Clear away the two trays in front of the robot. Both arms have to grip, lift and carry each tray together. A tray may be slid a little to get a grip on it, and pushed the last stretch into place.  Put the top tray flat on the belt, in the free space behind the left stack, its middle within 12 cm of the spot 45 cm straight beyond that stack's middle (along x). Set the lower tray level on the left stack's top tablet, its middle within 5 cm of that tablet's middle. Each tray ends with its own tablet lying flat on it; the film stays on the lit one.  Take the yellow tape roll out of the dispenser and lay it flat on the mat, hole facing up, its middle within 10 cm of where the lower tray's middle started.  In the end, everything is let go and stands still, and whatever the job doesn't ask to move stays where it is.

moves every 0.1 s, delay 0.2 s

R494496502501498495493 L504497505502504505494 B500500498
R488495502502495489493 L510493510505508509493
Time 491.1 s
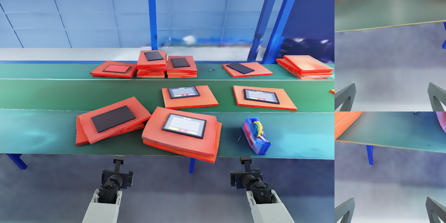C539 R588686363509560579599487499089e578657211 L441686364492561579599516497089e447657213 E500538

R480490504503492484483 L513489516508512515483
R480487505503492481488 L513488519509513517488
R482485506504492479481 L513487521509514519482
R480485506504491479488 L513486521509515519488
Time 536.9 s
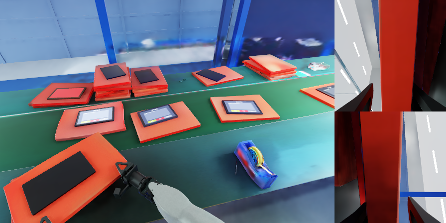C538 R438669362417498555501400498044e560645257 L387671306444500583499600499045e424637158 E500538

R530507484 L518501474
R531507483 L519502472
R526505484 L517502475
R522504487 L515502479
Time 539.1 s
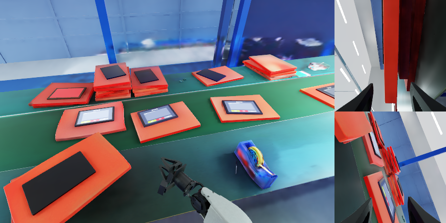C538 R497653356433497574532409525044e599650229 L397671291443500582499600499045e433632145 E500538

R563498499482512513500
R563498499483512514500
R562497499484512514500
R561499499483512514500
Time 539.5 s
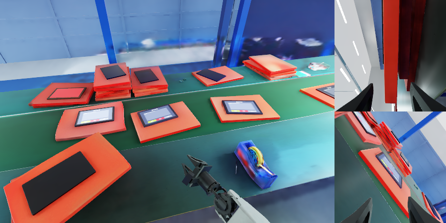C538 R524651358447504585556426538044e605649217 L397671291443500582499600499045e433632145 E500538

R561498499483512514500
R562497500483512514500
R561497500483512514500
R560497501484512513500
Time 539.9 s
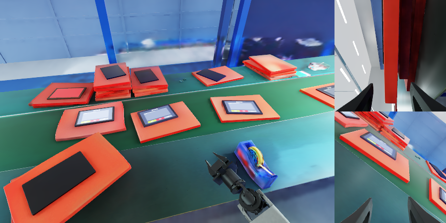C538 R547649359459514590574447542044e608648209 L397671291443500582499600499045e433632145 E500538

R560497501484512513500
R556499501486510512500
R552501501488509511500
R547505502489507509500
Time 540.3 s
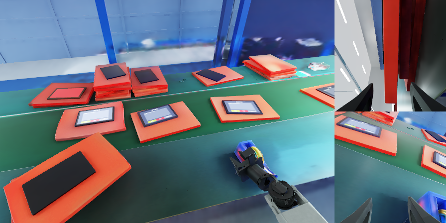C538 R573648359471529591589472537044e610647204 L397671291443500582499600499045e433632145 E500538

R545507502491506508500
R546508503492506507500
R547507503492507507500
R539507502492505506500
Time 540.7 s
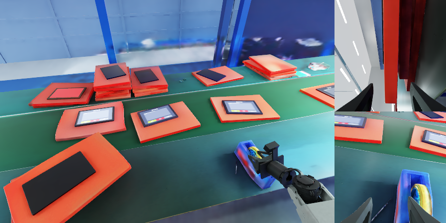C538 R593648360475538589595489531044e611647205 L397671291443500582499600499045e433632145 E500538

R533505503494504504500e512495506
R517501503497502502500e510495504
R508499502
R502499502
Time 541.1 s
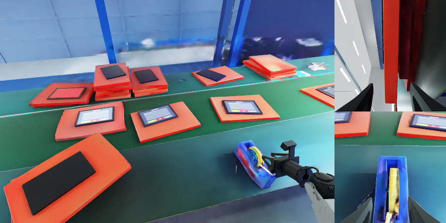C538 R607651360478544587597500525044e613646206 L397671291443500582499600499045e433632145 E500538

hold
hold
hold
hold
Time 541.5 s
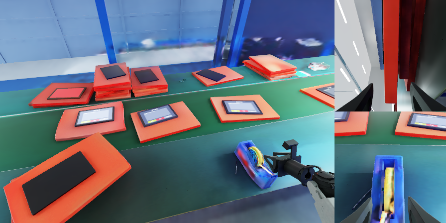C538 R608650360478545587597500525044e615645207 L397671291443500582499600499045e433632145 E500538

hold
R498506507500501500500
R497512513501502500500
R494517521
R492520524501502500500
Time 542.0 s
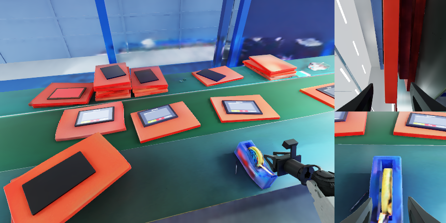C538 R609651362479545587597500523044e614645208 L397671291443500582499600499045e433632145 E500538

R494519522
R495516520501502500500
R497513514500501500493
R498511509500501500493
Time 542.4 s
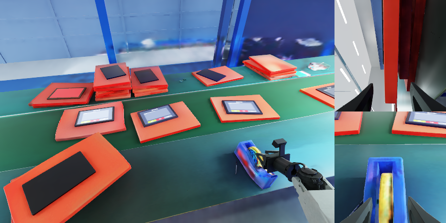C538 R606659370481544588598500521044e610647214 L397671291443500582499600499045e433632145 E500538

R499505504501500499460
R500503501500500499462
R499501500500500500477
R502501500500501499485
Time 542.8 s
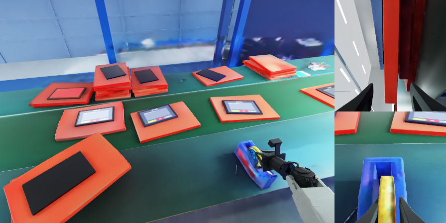C538 R605662373482544588598500520020e609648217 L397671291443500582499600499045e433632145 E500538

R501502500500500499485
R501502500500500500485
R501495500
R500489500
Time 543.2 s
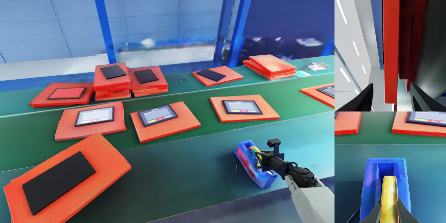C538 R605662373482544588598499521016e609648217 L397671291443500582499600499045e433632145 E500538

R500479500
R501470500
R500460502
R499458502
R499461502
